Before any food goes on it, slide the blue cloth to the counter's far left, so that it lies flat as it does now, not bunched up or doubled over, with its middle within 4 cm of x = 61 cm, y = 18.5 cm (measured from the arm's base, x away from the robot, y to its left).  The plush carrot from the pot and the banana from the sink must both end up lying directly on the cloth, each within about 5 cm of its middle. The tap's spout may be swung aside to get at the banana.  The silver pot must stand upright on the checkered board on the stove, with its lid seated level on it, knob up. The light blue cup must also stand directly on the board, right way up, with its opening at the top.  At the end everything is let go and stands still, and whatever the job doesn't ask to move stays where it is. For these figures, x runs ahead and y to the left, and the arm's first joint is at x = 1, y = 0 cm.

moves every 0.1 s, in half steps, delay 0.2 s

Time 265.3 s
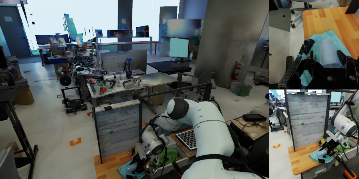C525 R491742421429568481473500596063e563594387

hold
R501498497
R501498497
R501498497
R501498497
R501498497
R501498497500500500460
R501498497500500500460
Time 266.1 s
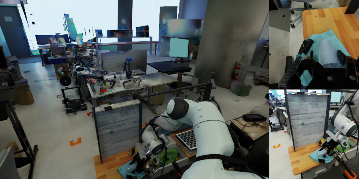C525 R491742421429568481473500596061e563594387

R501498497500500500460
R501498497500500500460
R501498497500500500460
R501498497500500500460
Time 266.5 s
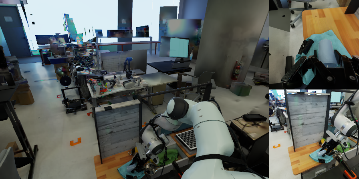C525 R491742421429568481473500596047e563594387

R501498497500500500460
hold
hold
hold
hold
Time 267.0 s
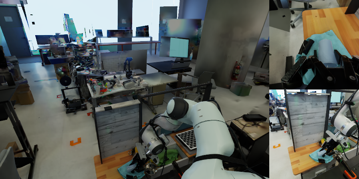C525 R491742421429568480473500596047e563594387

R504484503500500496490
R504470504502500490490
R510430506505500479490
R515396508508500467490
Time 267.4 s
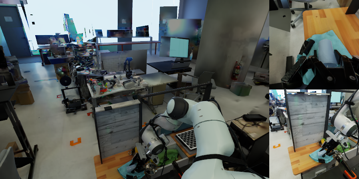C525 R492740421430569481473499596047e562589386

R538362513514500451490
R559338515516498438490
R601350524521494434490
R633370530523490433490
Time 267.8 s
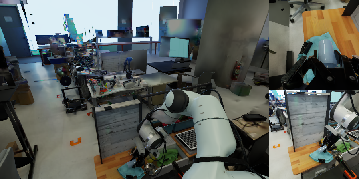C525 R495727424442580485472498596047e557575381

R664414537522488440490
R680452543520488446490
R686484546520486450490
R684500552521484452490
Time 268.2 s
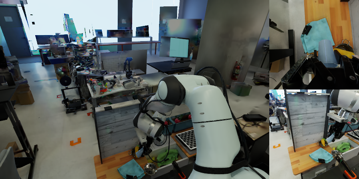C525 R520709432473596494464496593047e547556370

R675504556522482454490
R666502561523482455490
R660500566523480455490
R659502569523478455490
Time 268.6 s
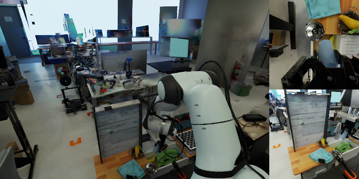C525 R547708438492600501457496590047e547553368

R661508572523476455490
R660512575521476456490
R661518581519474457490
R660520593518474460490
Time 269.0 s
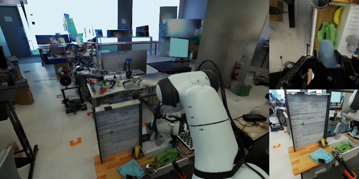C525 R576706446515598513449496586047e546557370

R657526605517474463490
R654530613516476465490
R652538623515478468490
R652542628513480471490
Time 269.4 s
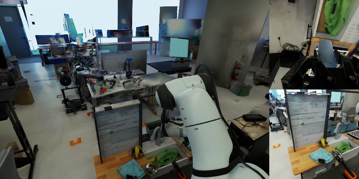C525 R599706455529593521444499583047e548564375

R648548637512480474490
R645554640511480477490
R643556644509482478490
R641560645510482479490
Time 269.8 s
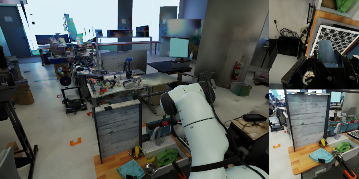C525 R626708471540587529440501580047e558579383

R626562638506482481490
R613562629505482484490
R579558606503484487490
R550552587502486490490
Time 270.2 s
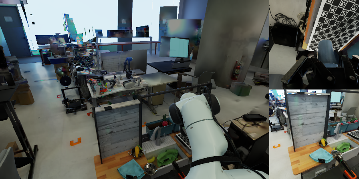C525 R648712486546582534438503579047e569595387

R518544563501486493490
R494538546499488494490
R483534533498488496490
R480530523496490497490
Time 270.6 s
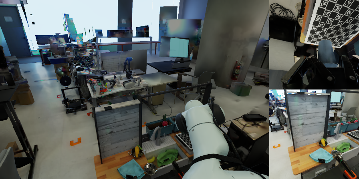C525 R655714492548580536437503577047e575604387

R482528518496492497490
R485528514495492498490
R487524513497494499490
R490516512
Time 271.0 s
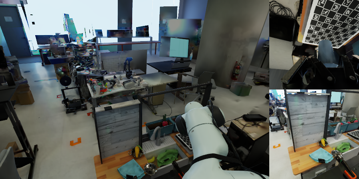C525 R653716494548580536434505575047e575608387

R495508507
R496502504
R497498504
R498496501
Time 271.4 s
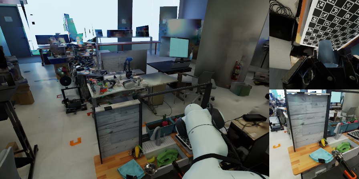C525 R653718495548580537433506574047e576610387

hold
R496500497
R496500496
R498498496
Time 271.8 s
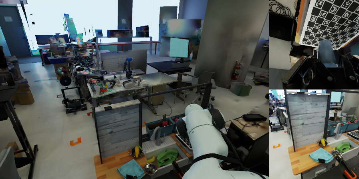C525 R653718496547580537434505575047e576610387

R498498496
R500498496
R500498496
R501512493
R502528490
R503550487
R505570487
R504568494
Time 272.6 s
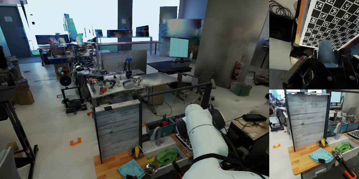C525 R653721494547581536434505575047e577612386

R504560503
R504538512
R504518516505498497490
R504506518505498497490
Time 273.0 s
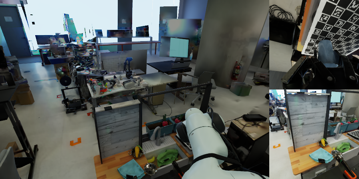C525 R653729491547581534435506575047e577616386

R504502516
R504504512
R503506510
R504506507
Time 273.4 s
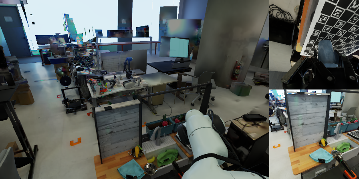C525 R653729493547581536434505575047e578619385

R503506505
R504502503
hold
hold
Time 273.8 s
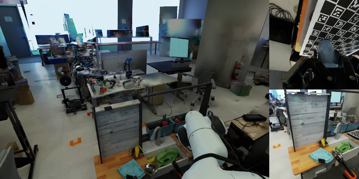C525 R653730493547580536434505575047e578620385

hold
hold
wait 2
R497498499500500500525
R499500498500500500525
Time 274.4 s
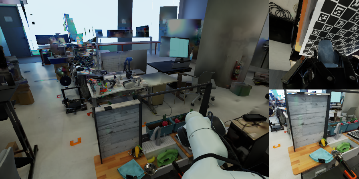C525 R653730494547580537434505575047e579621385

R499500498500500500525
R499500498500500500518
R499500498500500500510
hold
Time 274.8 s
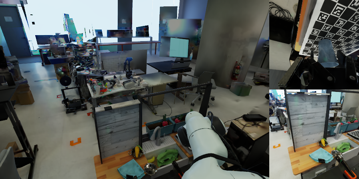C525 R653730494547580537434505575071e579621385

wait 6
R494486496
R490474494
R479436484
R469402473
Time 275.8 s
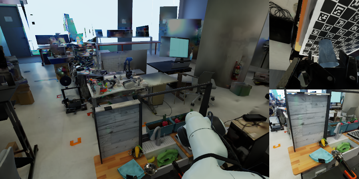C525 R653729494548579538434504575071e577617386

R445390456490492503500
R422392436483484506500
R383420408473468509500
R350444387464454513500
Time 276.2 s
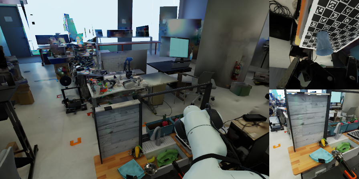C525 R648715492547579539431505572071e572603387

R328460373461444515500
R319462369459438516500
R321458372461438515500
R326456379462438514500
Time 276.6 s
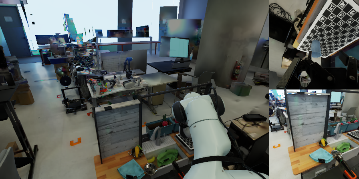C525 R628713479535587535417511554071e569584385

R331458385466442512488
R334464390468446511488
R337472400470452511491
R338476408473456509500
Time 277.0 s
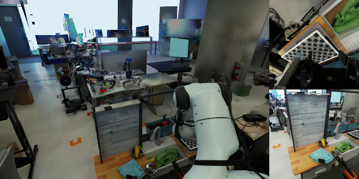C525 R601710464520594529404512527059e566567379

R338484420476462505500
R338490429479466503500
R337496438481470503500
R337500445483474502500
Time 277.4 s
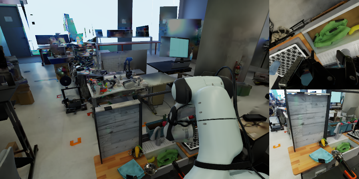C525 R570711451509598520400509504060e559559374

R339502450485476501500
R342504456485480501500
R343504457487482500500
R342506460487484502500
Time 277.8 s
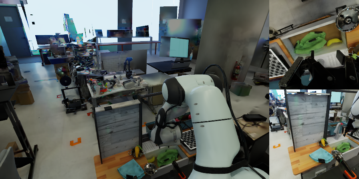C525 R543714441505599513401506489060e549558371

R341508463487484502500
R341512467487484502500
R339516473487484500500
R337520478487484500500
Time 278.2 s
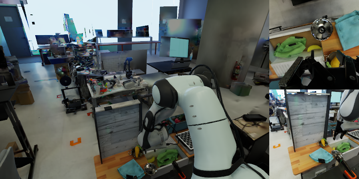C525 R520716433502600508402504479060e540558369

R347522484489486501500
R359522490489488501500
R397520500493492499500
R427514510495496498500
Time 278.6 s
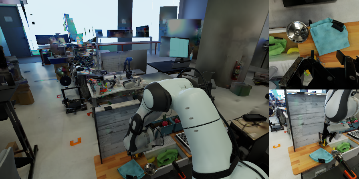C525 R493718425500600502406500467060e531561368

R463508520
R486504525
R497500526497506499500
R501498524497506499500
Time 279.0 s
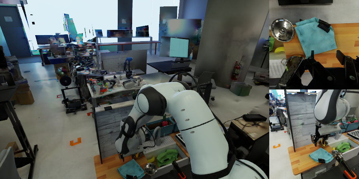C525 R486720424500600501407500464060e528564368

R500498522497506499500
R501498520
R499500512
R497500504
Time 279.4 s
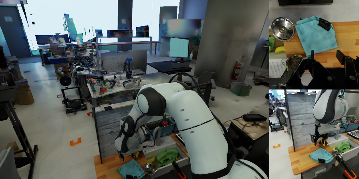C525 R487720426500600500406500466060e528565368

hold
hold
hold
hold
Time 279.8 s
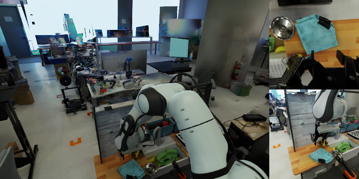C525 R486720427500600499406500467060e528566369

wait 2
R505510497
R506520495
R513552487
R518578482
R521604479
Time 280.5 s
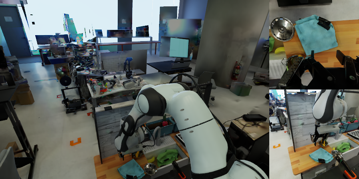C525 R487723425500600498406500467060e528569370

R522620480
R517612489507498501500
R511598499507498501500
R503576510507498501500
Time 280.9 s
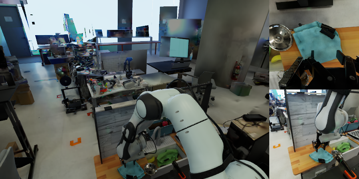C525 R490737419500600497405499467060e526576373

R496558515507498501500
R495544518507496501500
R495536518509496500500
R497526517508496498500
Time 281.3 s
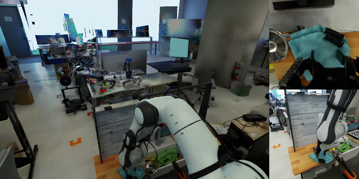C525 R491747419500600496405499468060e525584375

R498520514508496498500
R500520513506496499500
R501520511506496499500
R492522515506496499500
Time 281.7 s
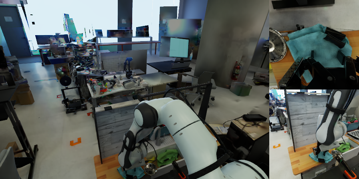C525 R491748419500600497405499468060e525586376

R482524518506496499500
R468526525506496499500
R455528527505496497500
R448528526
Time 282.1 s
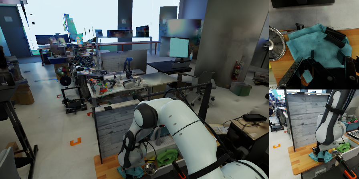C525 R488748422499600498405498468060e524587376

R444528526
R444530526
R445530525
R445530525
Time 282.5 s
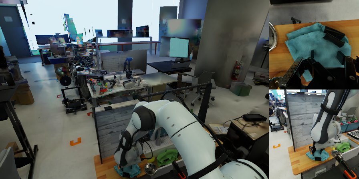C525 R482747425500600499406499467060e522589375

R445530525
R443530524
R442530522
R445530520
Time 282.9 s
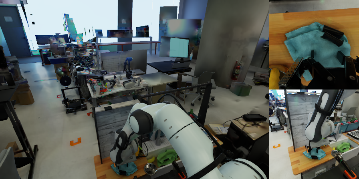C525 R475747429500600499406500467060e519593374

R450530516
R464522509
R477514503
R487508497
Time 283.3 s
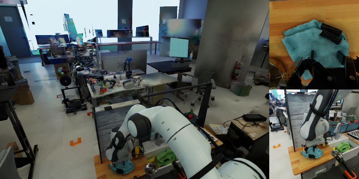C525 R468748432501600499406500466060e517596373

R491502495
R493502495
R493502495
R495504494
R495504494
R495504494
R496504496
R498504496
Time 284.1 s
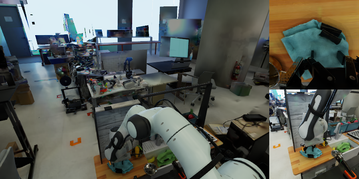C525 R467747432500600499406500467060e517597373

hold
R503504501
R505504502
R504502503
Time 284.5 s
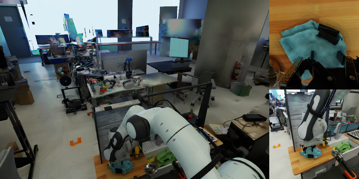C525 R466747432500600500406500466060e516597372

R504502503
R504502503
R504502503
R504502503
R503502501
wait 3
R502488499
R502476499
R503436496
R505396493
R519360497503506501506
R535338498504510503506
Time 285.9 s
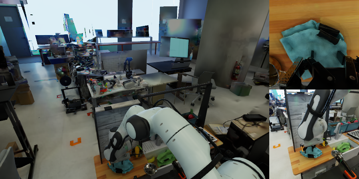C525 R466743433501600501406501467061e517592372

R573354517510524502500
R605382533514534502500
R634418550520546504500
R648444561522552505500
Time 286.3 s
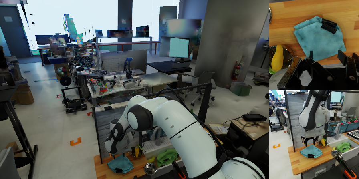C525 R476726441501600507403503477066e520580371

R638460559521550507500
R622466553521548507500
R581468533515536508500
R549468518511528508500
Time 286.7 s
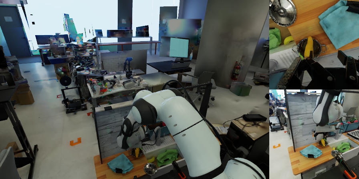C525 R499723453503598519400503500066e523575371

R514470502505518506500
R496472491503510505500
R487474487501506506500
R486474485501504506500
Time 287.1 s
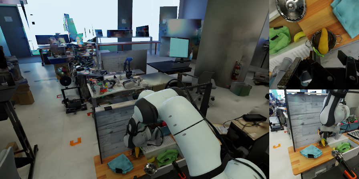C525 R505723456504597522400503508066e525575372

R486474485500504504500
R488476484500504504500
R488478484
R489484487
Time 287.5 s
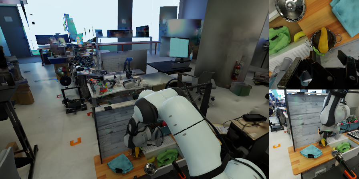C525 R504721456503597523400501510066e525573371

R496490491
R500498496
hold
R502506504
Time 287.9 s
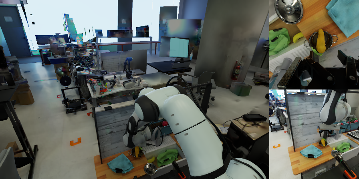C525 R503719454502597522401500511066e525571371

R500504504
R499504507
R499504507
R499504507
R499504507
R499504507
R499504507
R501504506
R500504504
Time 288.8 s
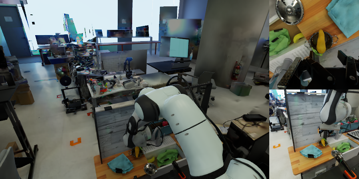C525 R503719454502597522401500511066e525571370

R502504504
R501504502
hold
hold
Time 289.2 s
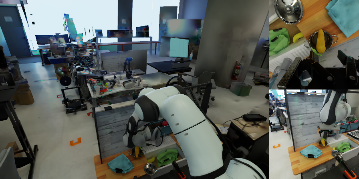C525 R502720454502597522401500510066e525572371

hold
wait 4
R503508501498498501494
R502520504498498501494
R505548511494494501495
